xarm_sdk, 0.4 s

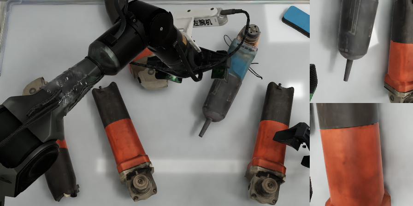R 212 -289 82, 31 53 -79, -35 -71 -61, 99. L 337 -86 185, 1 -47 -88, -21 -86 46, 92. Camera 3 2 886, 37 1 -93, -1 -100 -1
right.set_servo_cartesian([211.9, -288.5, 82.3, -142.3, -1.9, -27.9])
right.set_gripper_position(835)
left.set_servo_cartesian([337.3, -85.6, 185.2, 152.8, -6.0, -10.9])
left.set_gripper_position(779)

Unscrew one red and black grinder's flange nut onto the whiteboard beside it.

right.set_servo_cartesian([187.5, -271.6, 112.5, -151.7, 2.4, -36.0])
right.set_gripper_position(762)
left.set_servo_cartesian([315.7, -125.2, 164.9, 153.0, -3.7, -12.6])
left.set_gripper_position(778)
